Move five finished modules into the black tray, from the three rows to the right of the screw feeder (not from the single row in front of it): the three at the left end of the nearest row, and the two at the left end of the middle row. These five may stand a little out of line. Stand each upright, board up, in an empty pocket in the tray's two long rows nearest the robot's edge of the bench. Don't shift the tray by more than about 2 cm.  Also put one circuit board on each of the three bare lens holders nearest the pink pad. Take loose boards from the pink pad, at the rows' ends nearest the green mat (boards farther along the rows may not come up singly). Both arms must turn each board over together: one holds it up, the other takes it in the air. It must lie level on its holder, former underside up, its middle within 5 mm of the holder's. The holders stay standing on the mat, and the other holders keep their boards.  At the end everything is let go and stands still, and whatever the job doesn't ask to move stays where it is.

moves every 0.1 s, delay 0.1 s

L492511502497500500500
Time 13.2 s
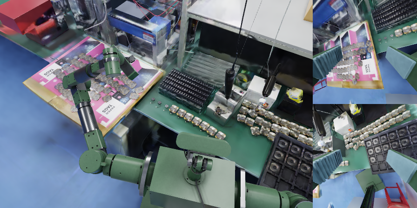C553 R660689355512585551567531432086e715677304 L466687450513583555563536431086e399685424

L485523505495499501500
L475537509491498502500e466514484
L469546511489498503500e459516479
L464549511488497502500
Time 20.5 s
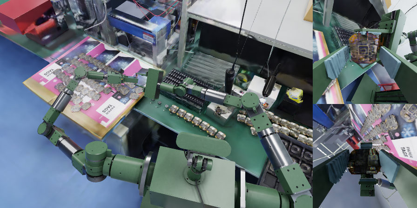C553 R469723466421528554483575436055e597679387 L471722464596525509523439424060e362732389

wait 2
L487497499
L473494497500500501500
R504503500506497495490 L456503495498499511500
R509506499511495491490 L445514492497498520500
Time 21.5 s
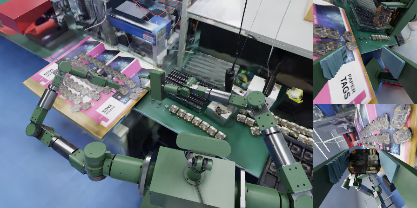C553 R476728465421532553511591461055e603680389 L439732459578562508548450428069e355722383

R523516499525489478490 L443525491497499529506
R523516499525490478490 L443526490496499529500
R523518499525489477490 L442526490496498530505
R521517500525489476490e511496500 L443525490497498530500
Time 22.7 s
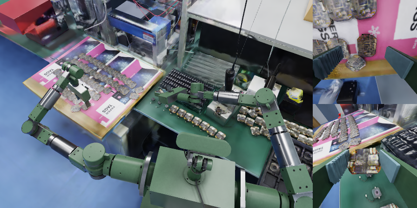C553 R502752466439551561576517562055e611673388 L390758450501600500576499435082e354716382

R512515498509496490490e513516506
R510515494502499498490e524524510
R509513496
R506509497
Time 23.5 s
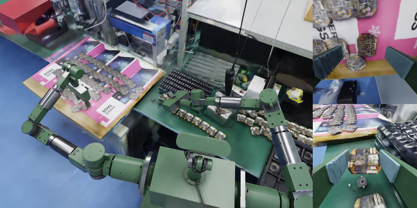C553 R508760464442552563574500567055e616679390 L390758450501600500576499435082e354716382

hold
hold
hold
R502508493496500496490 L502506499500500500487
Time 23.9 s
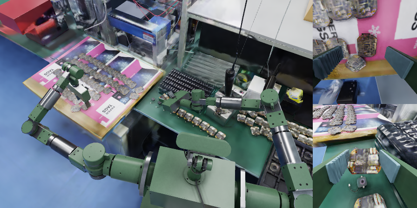C553 R508760464442552563574500567055e617680390 L390758450501600500576499435082e354716382

R503515487492500493490 L503512498500499500487
R504518486491500493490 L503515498499499500481
R507520489491500493490e497503501 L503515498499499500485
R507517493495500496490e508513505 L502514499500500500493
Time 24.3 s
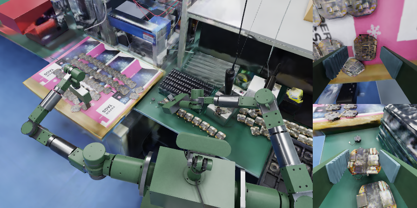C553 R510767459448564557573500568055e612675389 L391763450501600500576499435061e353717381

R506513495 L500512499
R505508498 L500507499500500500473
R503505499 L500502500500500500473
R501502499500500500514e507510503 L500500500500500500487
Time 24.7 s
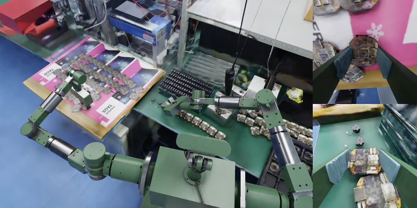C553 R512772457449566555574501568055e614678390 L391766450501600500576500435044e353717380

R500501499500500500514e507509503 L500500500500500500488
R500501500500500500506 L500500500500500500488
hold
hold
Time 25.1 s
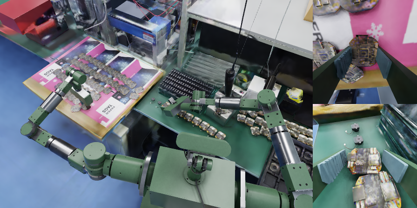C553 R512772457449566555574501567068e616680390 L391766450501600500576500435044e353717380

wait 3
R498486498498500501500 L501486500
R495472496496501502500 L502471500
R480462485486502508500 L522463505502500490490
R467459473476503514500e514517504 L540461509503501481490
R467458475471509519500e513524506 L552466511504502476490
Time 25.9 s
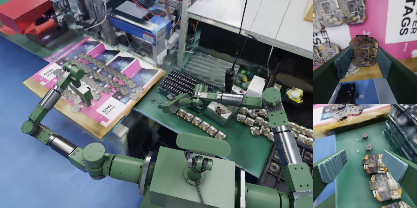C553 R506761452445570545574516566068e618678390 L397756450510600500575493434044e354716383

R472461480470514520500 L558472511504502473490
R481466490473518521500 L559475511503502473490
R489471497476522520500 L559476511503501473490
R493474502477523519500 L560475511504501473490
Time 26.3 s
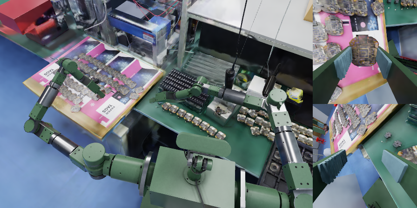C553 R496745445432566531573560532068e621684391 L422743455548588506566469431044e355717385

R492474503477523520500e507498499 L559476510504502473490
R489474506477522521500e505501500 L559476510503502472490
R487474510478521522500 L558476510503502473490
R484475514479521524500 L558476510503502473490
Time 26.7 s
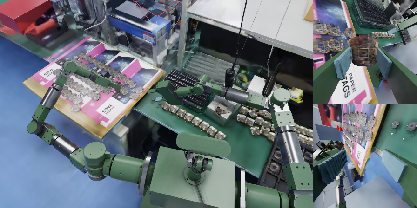C553 R492735447424555534553583483067e623682391 L447732460579561509547449428044e357722386

R483475517480521524500 L558476510503502473490
R480476519481519525500 L546482507502501479490
R477476522482518526500e473484495 L535486505502501484490
R481482518486514521500 L518493503501501492490
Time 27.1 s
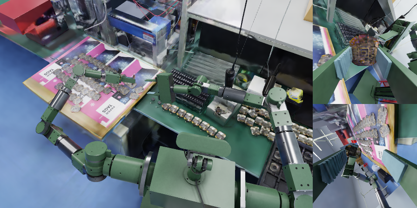C553 R484724455419537545509583446067e618677390 L469722464595530509526440424044e361730390

R484485513491510515500 L506499500
R492493507496505507500
R497497501e489488494
Re496494497
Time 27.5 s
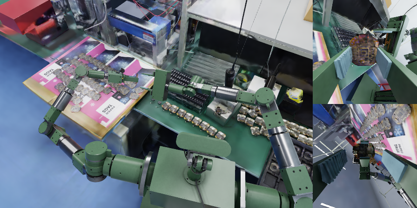C553 R479719459419528551485575436067e607669386 L472721464596526509523440424044e363732391

hold
hold
hold
hold
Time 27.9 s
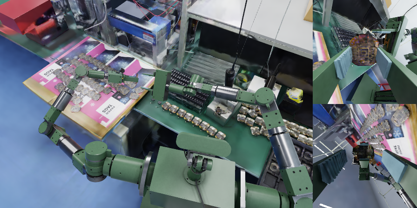C553 R479720459419528551486576437067e607668386 L472721464596526509523440424044e363732391

hold
hold
R492503505500503501500e468481486
R485505511500506501500e449478479
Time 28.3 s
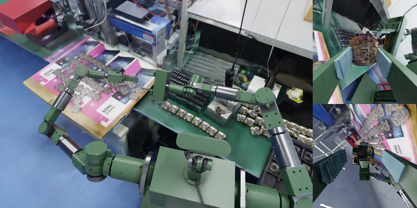C553 R479720460419528552485575436067e605668385 L472721464596526509523440424044e363732391

R479504509502506500500e468505494
R481507510500506502500
R486507510498503502500
R488506509497501502500
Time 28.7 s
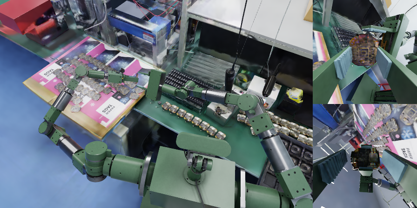C553 R472722464423526558480577439067e593668382 L472721464596526509523440424044e363732391

R493503505499501501472
R498502500499501501472
R500501500500500500485
R500500500500500500485
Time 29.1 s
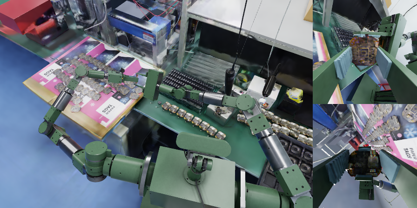C553 R469723466423526559478576438055e593675385 L472721464596525509523440423044e363732391

R500500500500500500485
L500500501500500499518
L500500500500500499518
L500501499500500500508
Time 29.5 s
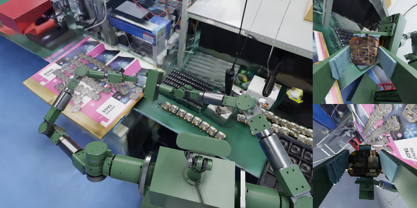C553 R469723466423526558479576438055e593675385 L472721464596525509523439424056e363733391

hold
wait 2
L487496499
L474493498
R504503500505498495490 L465498503500501507500
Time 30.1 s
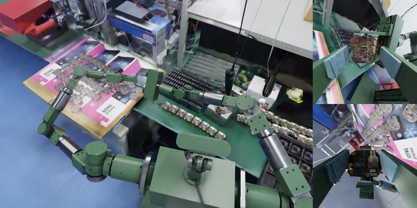C553 R469723466423526558479576438055e593674385 L468720464596525508522439424061e362732390

R507507499510496490490 L463504507500502513500
R512512499517493484490 L478513515501502519500
R516515499522491479490 L493523520501503524500
R518516500524491477490 L499525521502504525500
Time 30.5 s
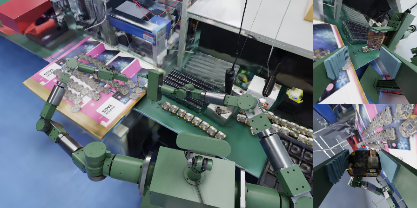C553 R473726466423528558498588453055e594673385 L456725468589546506534446423061e363726394

R518516500525490477490 L501525520502504525500
R517517501525489477490 L504525518501504525500
R517518501524490476490 L507524516501505525500
R516518502524490475490 L511523513501504526508
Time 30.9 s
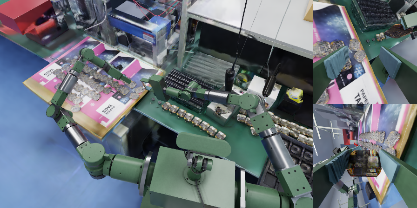C553 R481734467426534558535593490055e596669384 L457737476566575502546462420061e375718408

R513517501524488475490 L514522511501504526508
R512519502522488475490e500501500 L518521509501504525510
R512520504522488475490 L521521507501504525507
R511520505520488475490 L521520506501505525509
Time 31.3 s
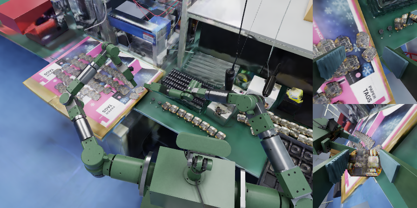C553 R486741467430541558565570529055e594667382 L463747480533594500553482417074e391711421

R510521506521488473490 L521519506500504525507
R508521506520488474490e497509503 L515516504500503517500
R509521507520488474490 L510513502501502509500
R507518505518490477490 L504512502500501504500
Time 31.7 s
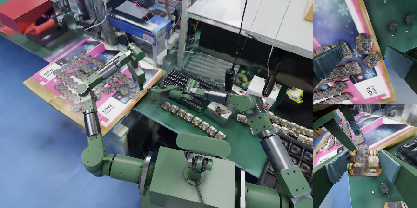C553 R491750470437549560577527558055e594670383 L470755482504600499552497414082e408706430

R506516504515492481490 L502511500
R507515500508495490490 L500507500
R509516495501499498490e514510507 L500502500
R508512495e520514510
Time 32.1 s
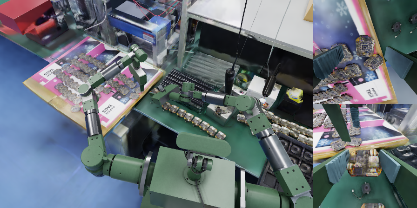C553 R494756471442552563573500568055e594674385 L471758483502600499552498414082e410707430

R507508497
R504504498
R502503499
Re511512505
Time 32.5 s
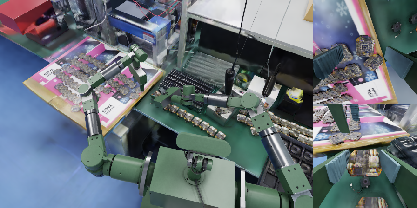C553 R496759470442552563573500568055e599677387 L471758483502600499552498414082e410707430

Re510511505
hold
hold
hold
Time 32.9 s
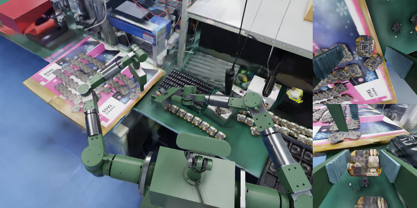C553 R496760470442552563573500568055e602680389 L471758483502600499552498414082e410707430

hold
R502508496497500497490 L500508499501500501487
R505516492494501494490 L500516498501501501487
R506521490492501494490e506514505 L499519498500501501482
R508522492492501495490e513524508 L499518498500500501486
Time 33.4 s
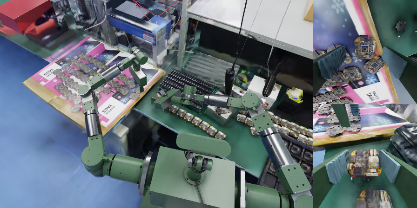C553 R497764467445559559573500568055e601680388 L470762482501600500551500414067e409709430

R508520494495501498490 L500515499500500500493
R506514496 L500513500
R504508498 L500507500500500500473
R502505499e509513504 L500502500500500500474
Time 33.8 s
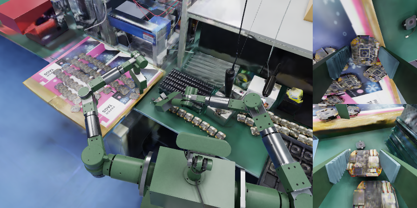C553 R500771465448564557574500567055e604686390 L470767482500600500551500414050e408712429

R501502499500500500514e508513503 L500500499500500500487
R501502500499501500513 L500500499500500500488
R500501500500500500506 L500501500500500500488
hold
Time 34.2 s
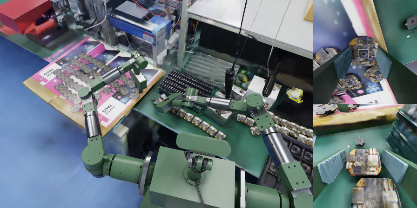C553 R501772465448564557574501567068e606689391 L470767482500600501551500414044e408712429

hold
hold
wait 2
R499486498498501501500 L500487500
R498471497496502501500 L500473499
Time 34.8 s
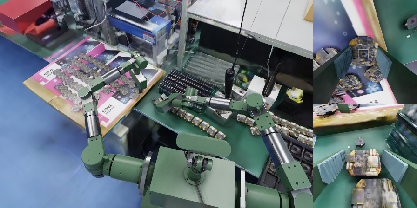C553 R500772464448564556574501567068e606688391 L470767482500600500550500414044e407712429

R494460488484508507500 L501461495500498488490
R491456477472513512500e513500502 L502455490499497477490
R490455475469515515500e512503502 L499460487499495471490
R491458477470517517500 L499467486499494468490
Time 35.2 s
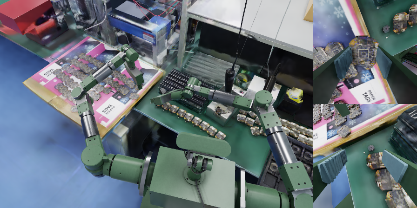C553 R497755457446572544580528553068e610684391 L471752479523597500552488415044e399710425

R492463481473520519500 L498471485499494467490
R494465485477523520500 L499471485499494467490
R497468488480524520500 L499471485499495468490
R498470490481524520500 L498471485498495468490
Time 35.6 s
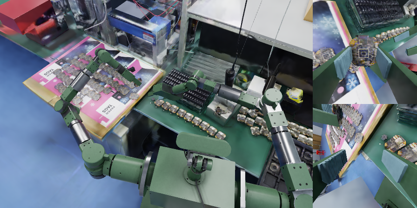C553 R494740449438570534576564508068e615681391 L472738473566575502546462420044e379720412

R495472494481524521500e514490498 L498471485498494468490
R492473498482523522500e510492498 L498472485499494468490
R487475506483521525500 L498478487499496474490
R484477512484520527500 L498484490498497481490
